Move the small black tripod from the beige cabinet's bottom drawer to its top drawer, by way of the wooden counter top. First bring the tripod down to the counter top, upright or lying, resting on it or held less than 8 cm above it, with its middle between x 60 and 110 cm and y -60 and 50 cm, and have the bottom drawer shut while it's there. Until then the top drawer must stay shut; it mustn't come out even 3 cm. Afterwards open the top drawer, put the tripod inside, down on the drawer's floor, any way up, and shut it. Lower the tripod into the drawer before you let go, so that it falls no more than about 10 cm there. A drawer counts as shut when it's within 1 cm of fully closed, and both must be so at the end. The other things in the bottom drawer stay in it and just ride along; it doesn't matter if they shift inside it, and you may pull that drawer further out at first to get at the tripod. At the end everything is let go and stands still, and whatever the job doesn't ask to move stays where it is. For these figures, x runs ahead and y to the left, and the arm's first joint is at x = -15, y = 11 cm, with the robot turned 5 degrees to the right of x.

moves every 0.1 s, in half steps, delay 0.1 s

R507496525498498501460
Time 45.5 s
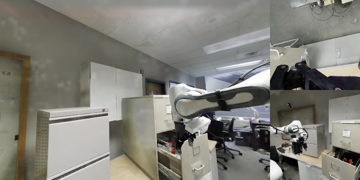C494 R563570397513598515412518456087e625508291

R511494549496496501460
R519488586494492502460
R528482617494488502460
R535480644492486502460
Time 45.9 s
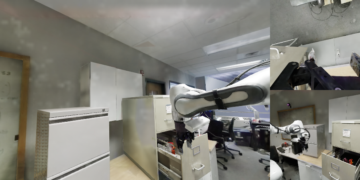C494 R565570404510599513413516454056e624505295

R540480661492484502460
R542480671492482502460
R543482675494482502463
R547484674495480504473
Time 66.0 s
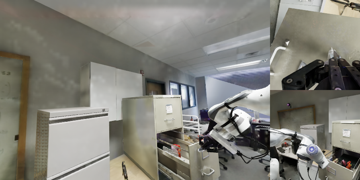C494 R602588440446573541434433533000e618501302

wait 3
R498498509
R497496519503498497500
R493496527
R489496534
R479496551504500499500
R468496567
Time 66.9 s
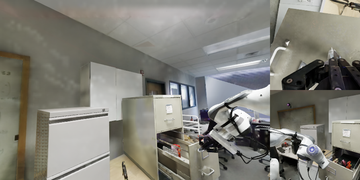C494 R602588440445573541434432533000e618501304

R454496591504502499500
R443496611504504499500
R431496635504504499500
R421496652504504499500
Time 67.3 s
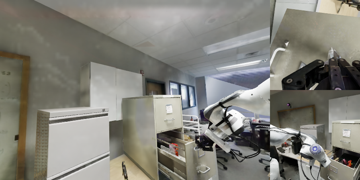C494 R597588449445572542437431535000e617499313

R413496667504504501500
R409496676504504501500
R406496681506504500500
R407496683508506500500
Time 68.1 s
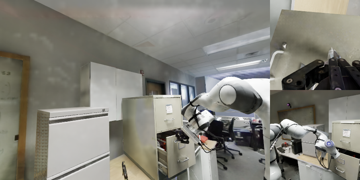C494 R576588486443568546443427537000e603500347

R438496629508504500500
R449496611508504500500
R460496590506504500500
R470496572506504500500
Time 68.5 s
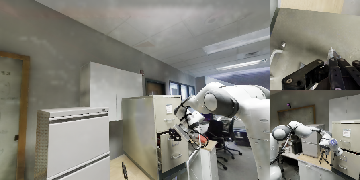C494 R569588499443567548443426535000e597503357

R475494561504504501500
R475494554505504503500
R475494552505504503500
R475494554505504503500
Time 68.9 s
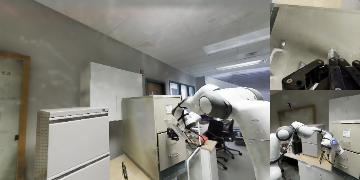C494 R567588503443566549444425535000e594505361

R474494555505504503500
R474494555505504503500
R474494557505504503500
R474494557
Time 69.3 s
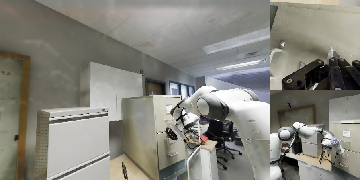C494 R565588507443565550445424535000e593507363

R478494549
R481494543
R481492543
R481492543
R481492543
R481492543
R481492543
R481492543
R504480530502506508500
R527466515501510512500
R556440501501512518500
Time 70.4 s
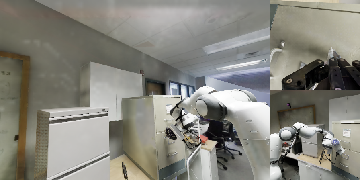C494 R565588508443564551445424535000e593507364

R578418483500514523500
R588394466502514529500
R590378451500512531500
R578372450500512531539
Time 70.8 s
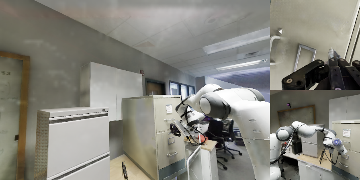C494 R579575509442557558457418538000e598505360

R564374454500510529539
R542384472501510525537
R526396489499510521527
R506414509498508517519
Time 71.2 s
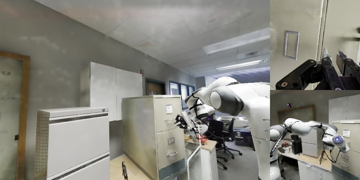C494 R589556506440548564470412538029e603501353

R497426526498506515510
R485450537497504511500
R477472546496502507500
R469502548495500505500
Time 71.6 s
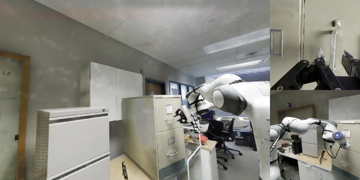C494 R589546510440544566476411538039e603501352

R461522548
R465530541
R472526533
R481514522
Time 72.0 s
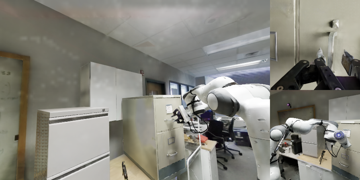C494 R584549515439545565477411539039e601503357

R489504513
R494498508501500502461
R495496505501500502461
R495496505501500502463
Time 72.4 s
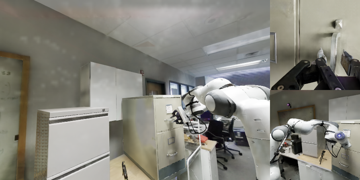C494 R584550516439545565477411539032e601504359

R495498505501500502473
R497500503498500501483
R497498503498500501488
R506500486498500501488
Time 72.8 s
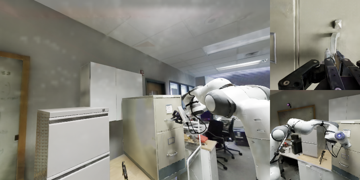C494 R584550516439544565477411539012e601503357

R518500466498500501488
R535500437
R551500405
R571500373
R585500348
R593500332
R598500326
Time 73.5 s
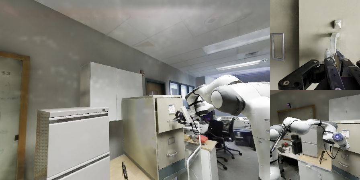C494 R590550505439544565478411540012e605500348

R597500324
R597500324
R596500327
R594500329
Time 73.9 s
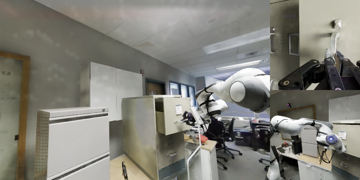C494 R600550487439545565478411541012e611498332

R594500329
R593500332
R591500332
R590500335
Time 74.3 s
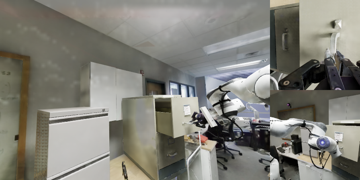C494 R609550472439545565477411541012e615498318

R583500347
R576500359
R563500381
R552500401
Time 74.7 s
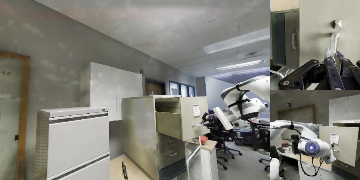C494 R619550454439545565477411540012e617501302

R538500425501500502527
R526500445500500500527
R520500459498500501527
R506506467498498501518
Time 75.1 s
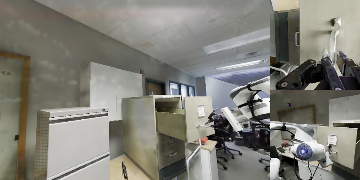C494 R624548448440544566478411539025e617503296

R495512472496496501509
R491518475494496502500
R494514479
R496506485
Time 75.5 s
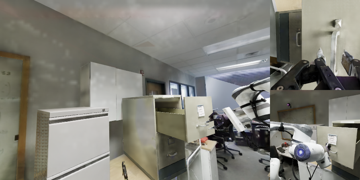C494 R624550446439545565478411540039e617504294

R500500492
R501498496
hold
hold
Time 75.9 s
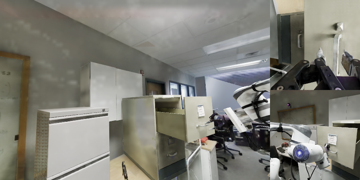C494 R624549444438544565478411540039e617505292

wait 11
R499500482
R497500459501498498500
R480504435500496494500
R461506417501492489500
R427510414502486483500
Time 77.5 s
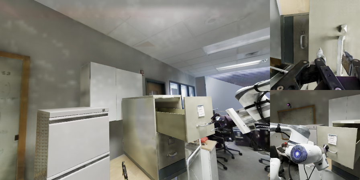C494 R624551439438547563475412541039e615507289

R401514417501482475500
R377524430501476466500
R363532440502474460500
R358538452503472458500
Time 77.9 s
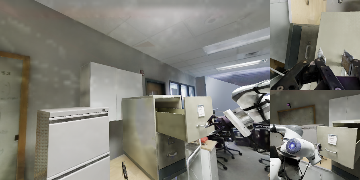C494 R610554430438555556460417538039e611511280

R359542462504472455500
R363544475506472455522
R362544488508474454522
R357544500510474454520
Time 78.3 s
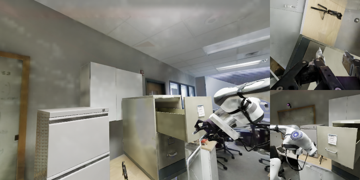C494 R586562423444571543434430529050e607513276

R355544506512472453510
R353544515514472453500
R353548523515470455500
R354550536513470457500
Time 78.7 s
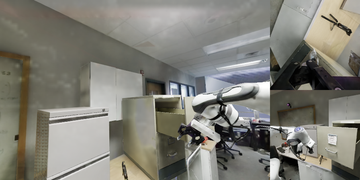C494 R564570422457581538416448515060e606511280

R353550546512468459500
R354548565509466464500
R352550580508462467500
R354552594505460472500
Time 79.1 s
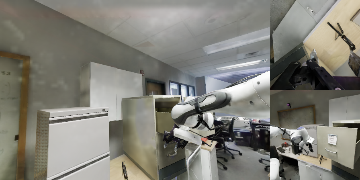C494 R545579426469588535405467499060e602504293

R354556604504460476500
R356558612503460481500
R358560618502460483500
R358562618503458487500
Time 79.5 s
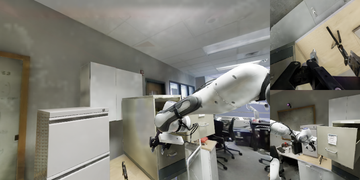C494 R528589438476593529404482479060e596498318

R356562618503458489500
R355566616506458492500
R353566615507460494500
R352570611507462496500
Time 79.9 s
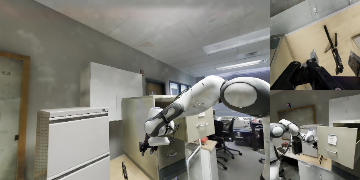C494 R512600452480595525409491460060e591501345

R349572608509464495500
R353574598509466495500
R359574590507470496500
R378568579506476498500
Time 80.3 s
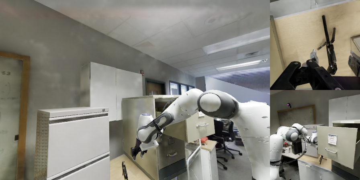C494 R497612466481595525416497445060e586511367

R394558568506482498500
R415542554506486498500
R429528542506488498500
R442508524506490498500
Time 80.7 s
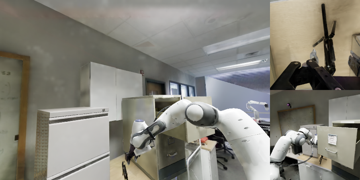C494 R487623475481595524419498441060e580522379

R454494513506492498500
R464486504504492501500
R468482498504492501500
R472482495504492501500
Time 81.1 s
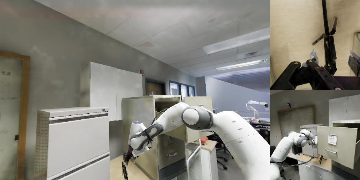C494 R485624477481595524420499441060e577525382

R471484493504492499500
R475488492504494499500
R484492494
R493498498
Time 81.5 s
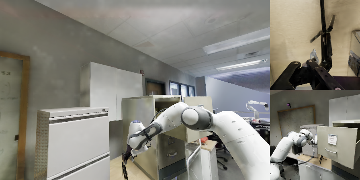C494 R481622476480595525421500438060e576525381

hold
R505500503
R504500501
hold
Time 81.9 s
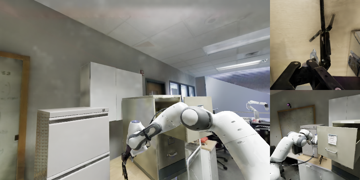C494 R482622477480595526421501438060e575525381

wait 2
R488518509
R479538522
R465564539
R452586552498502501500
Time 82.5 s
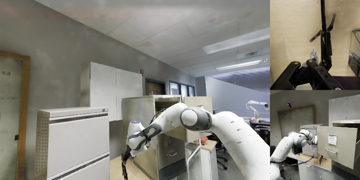C494 R481625478481595526422501438060e574529383

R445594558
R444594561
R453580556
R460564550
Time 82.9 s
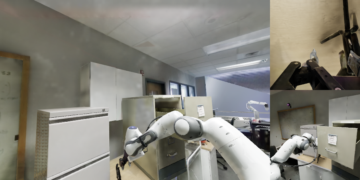C494 R476637483481595525421500438060e569539388

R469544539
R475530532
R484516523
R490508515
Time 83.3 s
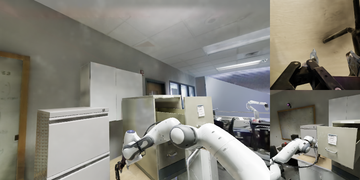C494 R472644488480595525421500439060e565548391

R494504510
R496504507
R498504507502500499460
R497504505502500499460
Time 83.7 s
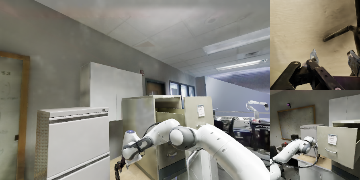C494 R471644489480595525421500439058e564550391

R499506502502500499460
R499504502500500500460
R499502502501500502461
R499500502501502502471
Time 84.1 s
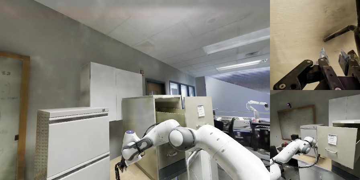C494 R471645489481595525421500438019e564551391

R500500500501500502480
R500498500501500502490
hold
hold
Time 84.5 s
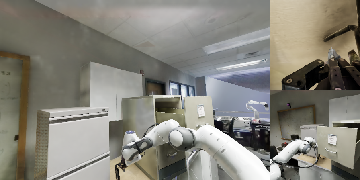C494 R471645489481595525421500438000e564551391

hold
R503486487
R508476475502502499500
R506458455502504501500
R506442438504506501500
R495432427505508503540
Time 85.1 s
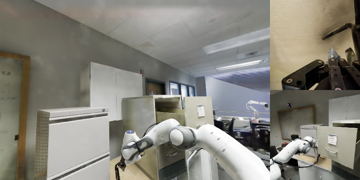C494 R469642488479594527421500438000e564548390

R487428421507510502540
R480436427507510502540
R479446437507510504540
R481462451507510504540
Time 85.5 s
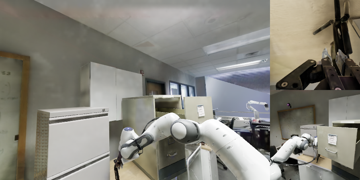C494 R463632479476592531419499441029e564539385

R486476462507508504532
R498488476505506503522
R506494484502506501513
R514496490502506499505
